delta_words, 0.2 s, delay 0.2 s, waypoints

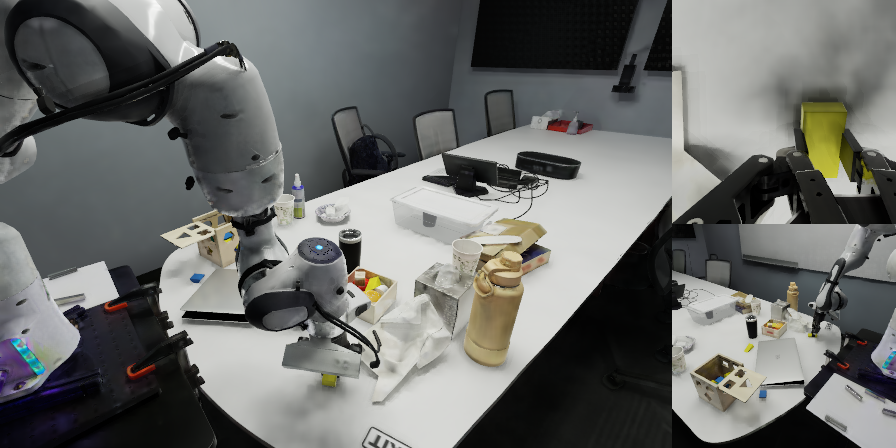R -20 620 540, 3 99 17, -98 0 18, 30. Camera 639, -1 44 90, 100 1 0

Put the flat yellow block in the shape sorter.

R left 1 up 2 near 1 cw 1 close 30
